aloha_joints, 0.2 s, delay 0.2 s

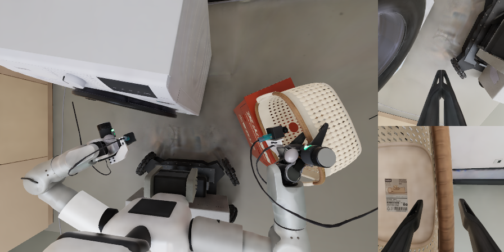R joints -53 -98 50 -9 20 4 45, 315 -444 768, 78 -58 -21, 10 -22 97, 41. L joints -103 61 -96 -30 -100 -1 71, 242 124 659, 10 -21 -97, -91 -42 0, 0. Camera 310 -192 1236, 0 16 -99, 3 -99 -16
[-1.800, 1.065, -1.670, -0.525, -1.750, -0.017, 1.244, 0.00, -0.924, -1.713, 0.878, -0.162, 0.351, 0.074, 0.791, 1.00]

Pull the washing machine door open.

[-1.830, 0.815, -1.680, -0.352, -1.545, -0.007, 1.221, 0.00, -0.924, -1.713, 0.878, -0.162, 0.351, 0.074, 0.791, 1.00]
